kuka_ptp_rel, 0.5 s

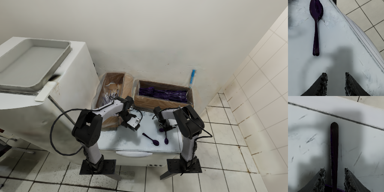R joints 25 111 54 -39 25 104, 274 -221 32, 7 -43 -90, -98 -21 2, 24. L joints -28 102 71 -64 33 101, 216 52 150, -34 -43 -84, -78 62 0, 23. Camera -116 12 940, 62 -3 -79, -1 -100 3

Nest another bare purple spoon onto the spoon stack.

R: PTP_REL {A1 -0.53, A2 1.48, A3 -0.30, A4 1.70, A5 0.07, A6 -0.28}
R: GRIP(23.5)
L: GRIP(23.9)
